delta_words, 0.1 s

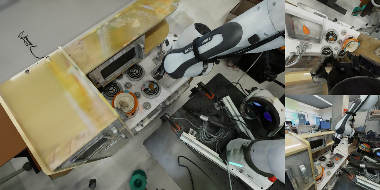R 81 734 372, -35 94 -3, -46 -19 -87, 58. Camera 973, 0 95 33, 100 0 0

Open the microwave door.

R up 78 tipaway 2 cw 6 tipright 2
